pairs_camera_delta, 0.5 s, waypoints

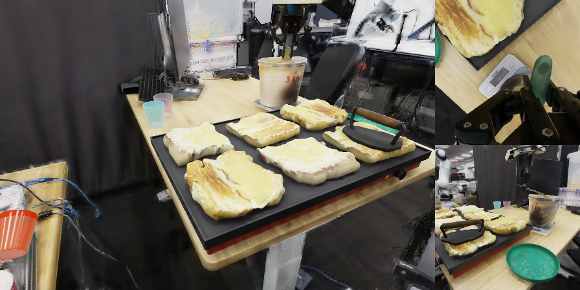R 237 -309 840, 0 89 46, -97 -12 23, 21. Camera 382, -2 -87 -48

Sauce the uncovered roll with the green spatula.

position x=-10 y=+22 z=+19 rotation rx=-2.5 ry=-0.2 rz=-0.6 grip=-21
